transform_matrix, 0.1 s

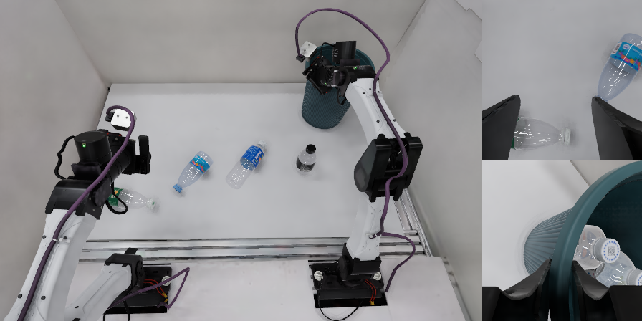R 574 -261 226, 75 26 -61, 60 -66 46, 15. L 288 283 245, 86 -9 -51, -14 -99 -7, 67. Camera -108 11 854, 52 -2 -86, -2 -100 1
right matrix: 0.283 0.601 0.747 0.574 0.709 -0.656 0.259 -0.261 0.646 0.457 -0.612 0.226; gripper: 0.015
left matrix: 0.497 -0.144 0.856 0.288 -0.129 -0.987 -0.091 0.283 0.858 -0.065 -0.510 0.245; gripper: 0.067

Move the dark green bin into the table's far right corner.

right matrix: 0.299 0.599 0.742 0.571 0.713 -0.658 0.243 -0.263 0.634 0.456 -0.624 0.225; gripper: 0.000
left matrix: 0.499 -0.144 0.855 0.288 -0.129 -0.988 -0.091 0.283 0.857 -0.064 -0.511 0.245; gripper: 0.066
